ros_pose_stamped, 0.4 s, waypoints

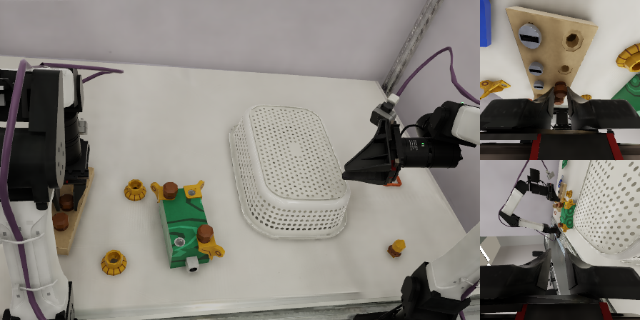R 240 -202 188, 23 94 -26, 18 -30 -94, 31. L 279 309 39, 0 1 -100, 2 -100 -1, 26. Camera -249 190 731, 66 -24 -71, -15 -97 19
right_pose: {position: {x: 0.2401, y: -0.2015, z: 0.1876}, orientation: {x: -0.794, y: -0.005, z: -0.146, w: 0.591}}
right_gripper: {position: 0.0308}
left_pose: {position: {x: 0.2794, y: 0.3087, z: 0.0392}, orientation: {x: -1.000, y: -0.009, z: 0.002, w: 0.005}}
left_gripper: {position: 0.0263}

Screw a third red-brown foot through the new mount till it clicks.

right_pose: {position: {x: 0.2399, y: -0.2014, z: 0.1874}, orientation: {x: -0.793, y: -0.005, z: -0.147, w: 0.591}}
right_gripper: {position: 0.0309}
left_pose: {position: {x: 0.2687, y: 0.2833, z: 0.0960}, orientation: {x: -0.994, y: -0.110, z: 0.021, w: -0.001}}
left_gripper: {position: 0.0006}
